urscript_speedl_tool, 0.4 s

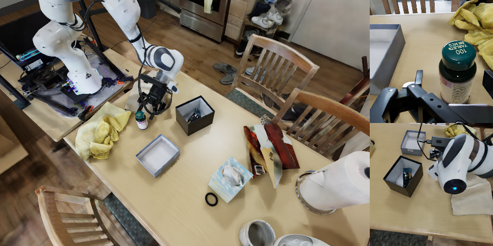R -199 757 545, -48 46 -74, -81 9 58, 78. Camera 836, 0 83 55, 100 0 0

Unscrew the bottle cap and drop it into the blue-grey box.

speedl(in_tool([0.054, -0.007, -0.041, -0.27, -0.51, 0.39]), a=5)
rq_move(31)
